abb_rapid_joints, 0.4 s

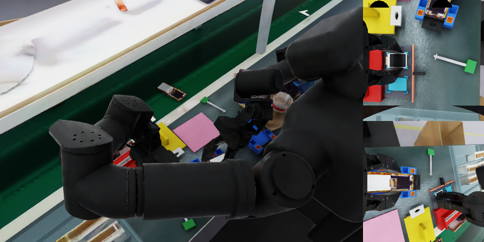R joints -47 -32 73 -132 -89 66 -41, 236 89 41, 15 52 -84, 96 -28 0, 52. L joints 67 126 43 -108 -22 -31 -53, 356 255 19, 3 0 -100, -1 100 0, 41. Camera -56 497 862, 47 -44 -77, -69 -73 0
T_ROB_R: MoveAbsJ [-46.6,-31.8,72.6,-131.7,-88.8,66.4,-40.7], vmax, fine, tool0;
T_ROB_R: g_MoveTo 52.0;
T_ROB_L: MoveAbsJ [67.3,126.2,43.2,-108.3,-22.5,-30.8,-52.8], vmax, fine, tool0;
T_ROB_L: g_MoveTo 41.0;

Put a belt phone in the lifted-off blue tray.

T_ROB_R: MoveAbsJ [-46.4,-32.0,72.7,-132.2,-87.9,66.2,-40.3], vmax, fine, tool0;
T_ROB_R: g_MoveTo 69.7;
T_ROB_L: MoveAbsJ [67.4,126.1,43.2,-108.5,-22.6,-30.5,-52.8], vmax, fine, tool0;
T_ROB_L: g_MoveTo 53.9;
